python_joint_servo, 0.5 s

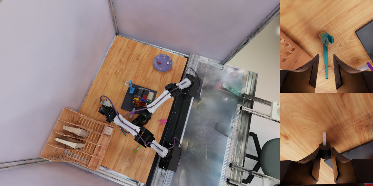R joints 59 142 127 -61 -1 1, 255 128 22, 10 20 -97, 85 -52 -2, 26. L joints -14 132 118 -57 8 22, 478 173 67, 27 -21 -94, -61 -80 1, 30. Camera 214 303 1349, 10 -28 -95, -94 -34 0
right.servo_j([1.035, 2.486, 2.214, -1.063, -0.014, 0.018])
right.gripper.move(0.026)
left.servo_j([-0.249, 2.310, 2.060, -0.987, 0.139, 0.382])
left.gripper.move(0.030)

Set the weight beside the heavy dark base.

right.servo_j([1.052, 2.485, 2.195, -1.035, 0.004, 0.013])
right.gripper.move(0.000)
left.gripper.move(0.029)
